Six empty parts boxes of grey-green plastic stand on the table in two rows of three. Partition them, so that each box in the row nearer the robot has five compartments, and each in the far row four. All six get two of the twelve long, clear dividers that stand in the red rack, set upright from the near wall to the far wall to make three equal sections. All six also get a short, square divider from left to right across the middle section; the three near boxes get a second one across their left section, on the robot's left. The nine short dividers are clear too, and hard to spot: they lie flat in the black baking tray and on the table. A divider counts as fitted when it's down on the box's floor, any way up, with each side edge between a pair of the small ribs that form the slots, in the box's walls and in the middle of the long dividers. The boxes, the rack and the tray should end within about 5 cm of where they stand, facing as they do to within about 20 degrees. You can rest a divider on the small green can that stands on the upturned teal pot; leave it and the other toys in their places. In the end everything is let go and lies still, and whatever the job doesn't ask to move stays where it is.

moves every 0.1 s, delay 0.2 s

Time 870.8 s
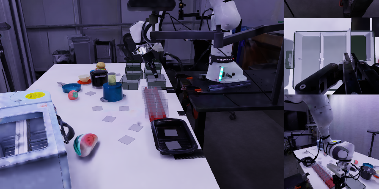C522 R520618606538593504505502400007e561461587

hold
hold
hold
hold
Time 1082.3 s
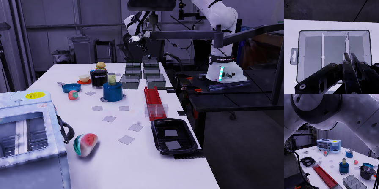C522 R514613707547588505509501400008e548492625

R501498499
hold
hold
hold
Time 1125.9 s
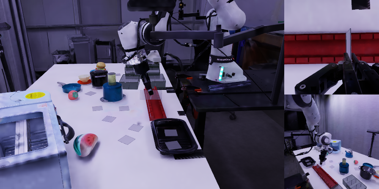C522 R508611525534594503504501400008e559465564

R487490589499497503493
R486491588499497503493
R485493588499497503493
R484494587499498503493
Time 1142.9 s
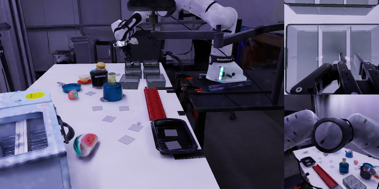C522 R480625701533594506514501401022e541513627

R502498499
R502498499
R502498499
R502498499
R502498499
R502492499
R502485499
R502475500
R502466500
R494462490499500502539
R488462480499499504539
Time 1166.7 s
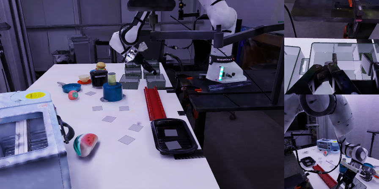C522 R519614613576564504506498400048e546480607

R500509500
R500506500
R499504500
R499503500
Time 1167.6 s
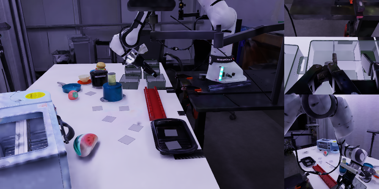C522 R520616613577564505506500400048e545482607

R500501500500500500514
R500500500500500500514
R500500500500500500514
R500500500500500500507
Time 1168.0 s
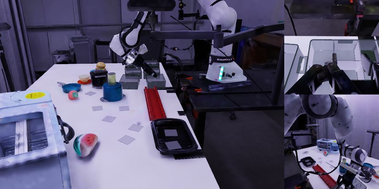C522 R520617613576564505506500400052e545482607

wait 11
R500493500
R500486500
R497480495500500501500
R496475489500500502500
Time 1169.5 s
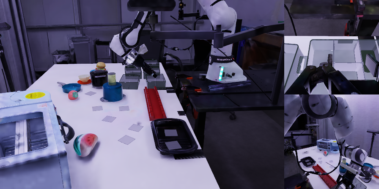C522 R520617613576564505506501400062e545482607

R489477473499500505500
R485480457499500507500
R479485440498500512500
R476490429498499515500
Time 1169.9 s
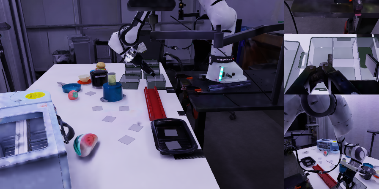C522 R516614611574567506507501400062e546480605

R473493421497499520500
R472494418497499523500
R471495417497499525500
R472496418497499526500
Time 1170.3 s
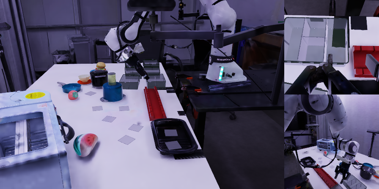C522 R505614590562579507509501400062e546476599

R472497418496499526500
R472499419496499527500
R471499422496499526500e508488468
R471500425497498525500
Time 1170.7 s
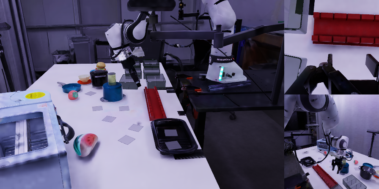C522 R492616564537593505511500401062e548473591

R472500432499498522500
R472501438500499520500
R475506447499499516500
R475512454499500513500
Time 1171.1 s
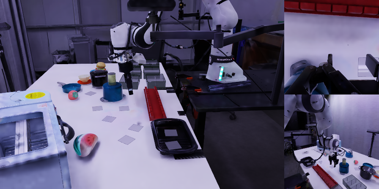C522 R481617539512599501513500401062e547473581

R481524472499500508500
R487534487500500504500
R492536498
R493534502
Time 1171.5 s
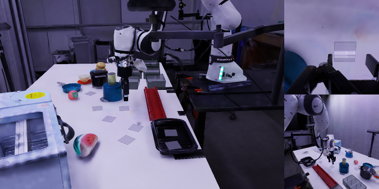C522 R476620525499600501514501401062e545476573

R494522502
R495511500
R496503499
R496498499
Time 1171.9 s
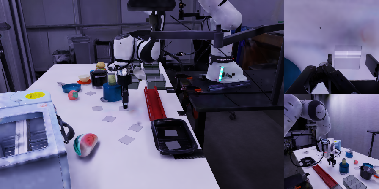C522 R475630525499600501514501401062e541482572

R497498500
R498498501
hold
hold
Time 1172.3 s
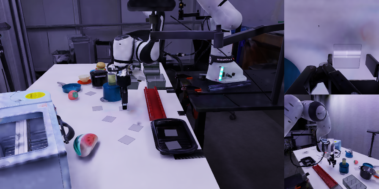C522 R474630524498600500514501401062e540483572

R499502500
R498504499499500501500
R499506499
R500508500
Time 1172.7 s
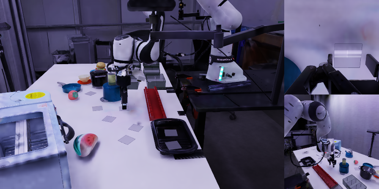C522 R474630525498600501514501401062e540483572

R501509500500501500500
R502508500
R501506499
R500504499
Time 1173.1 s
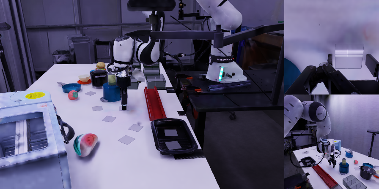C522 R474632525497600501514501401062e540483571

R499503499
R499502499
R499502499
R500502499
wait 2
R500501500
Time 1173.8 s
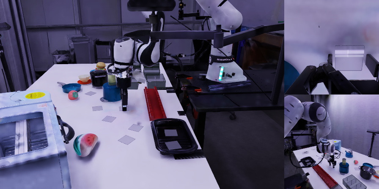C522 R474633525497600501513501401062e539484571

R500501500
R500501500
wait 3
R500500500500500499473
R500500500500500499473
R500501501500500499476
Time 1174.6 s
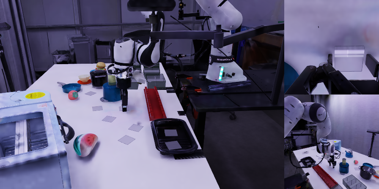C522 R474633525497600500513501401061e539484571

R503503503500500499485
R503503503500500498487
R503503503500500498487
R503503503500500498487
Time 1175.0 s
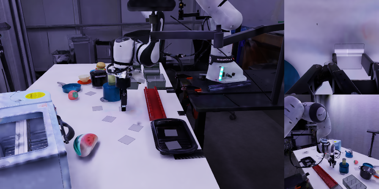C522 R473633524497600500513501401048e539484571

R503503503
R503503503
R503503503
R503503503
R503503503
R503503503
R503503503
R503503503
R503503503
R503503503
R503503503
R503503503
R503498503
R503494503
R503486503
R503478503
R503465502
R502452501
R502437504
R503428507
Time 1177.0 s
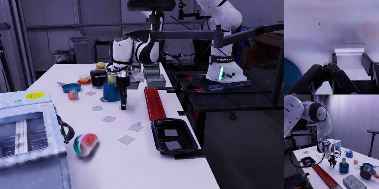C522 R473631525498600500512500401048e540483572

R501421519
R498417529
R491426545
R486437557501497500490
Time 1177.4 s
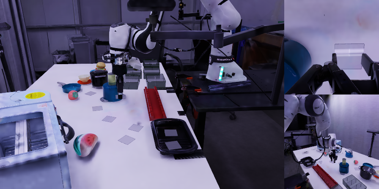C522 R469614527498600500511500401048e546475576

R484451560500497499490
R484461557500497499490
R484468548499497498490
R484471540499497499490
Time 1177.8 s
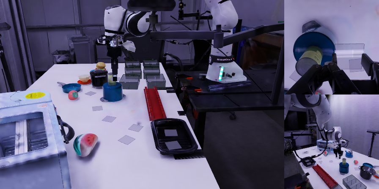C522 R461598544497600501512502401048e553467582

R487483527498497499490
R491495518498498499490
R497505507498498499490
R499512500498498498490
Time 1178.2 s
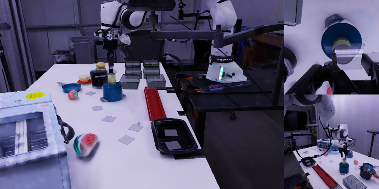C522 R456593558497600502512502401048e554466587

R498509496499498499490
R496503496
R496498496
R497498497
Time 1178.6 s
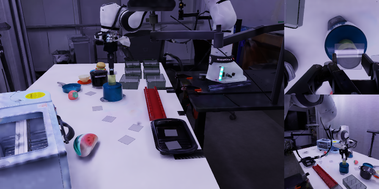C522 R456597560499600501512501401048e552468588

R497498497
R497498497
R497498497
R498498497
R499498498
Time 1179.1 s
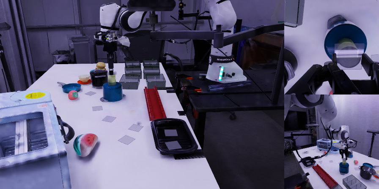C522 R455597560498600501513501401048e552468588

hold
hold
hold
hold
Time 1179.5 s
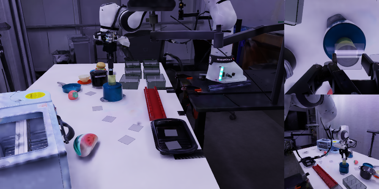C522 R455596559498600501514501401048e552468588

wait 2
R500499501
R500499502
R500499501499500500522
R501499501499500500522
R501500500499500500522
R501500500499500500514
R501499501499500500505
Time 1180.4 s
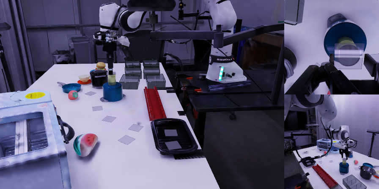C522 R455596560498600501514501401061e552468588

R501500501
R500499501
hold
hold
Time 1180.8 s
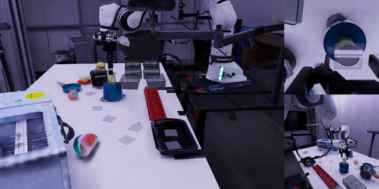C522 R455596560498600500514501401071e552468588

hold
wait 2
R504501499499500508500
R507501500498500515500
R513502502498500520500
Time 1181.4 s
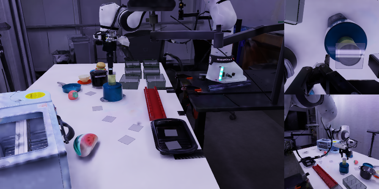C522 R454596560497600500514500401071e552468588

R519501506499501523500
R521499508499501524500
R523497507499502524500
R522497504499502521500
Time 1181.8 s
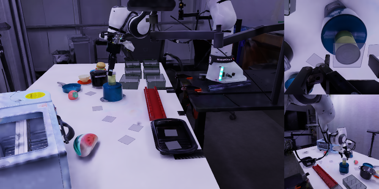C522 R454598559476597495515499401071e555466588

R520495499498501516500
R517494495497501516500
R515494495496501519500
R515495495496501523500e498518420
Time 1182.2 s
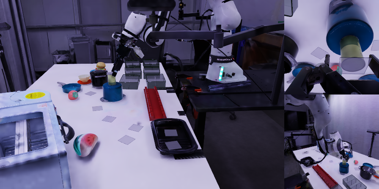C522 R458599562456589494515500401071e557464580

R512499496497501518500e496519435
R508503499501500512500
R503504501503499506500
R498501502502499503500
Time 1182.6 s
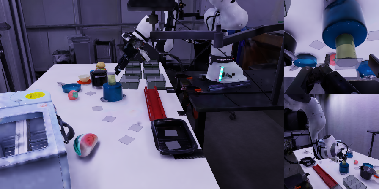C522 R462597560440580490513497401071e558465564

R498500502
hold
hold
R501502498
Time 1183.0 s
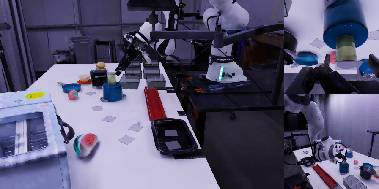C522 R462598561438578491513499401071e557468559

R501502498
R501502498
hold
hold
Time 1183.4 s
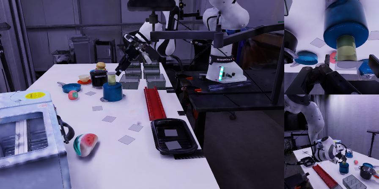C522 R462598561437577491514500401071e557468559

hold
hold
R499499500500500500465
R499499500500500500465
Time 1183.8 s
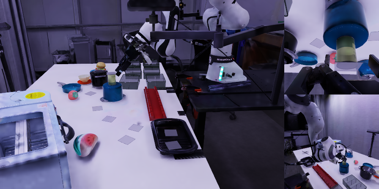C522 R462598561437578491514500401071e557468558

R499499500500500500467
R500500499500500500477
R500500499500500500486
R500500499500500500487
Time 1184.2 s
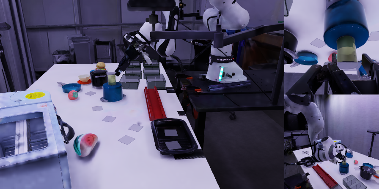C522 R462598561437577491514500401049e557468558

R500500500500500500487
R499500500500500500487
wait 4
R500493500
R500486500500500499490
R504475503501500494490
R510465505501500488490
R526464516502502480490
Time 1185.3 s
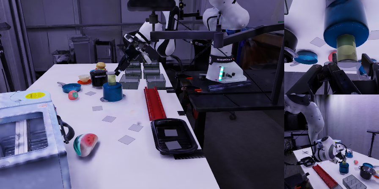C522 R461597561437578491514501401048e558467560

R526465522502503482490
R526469525503503484490e548465575
R528475524504501485490e547473556
R529482519504499487490e541479537
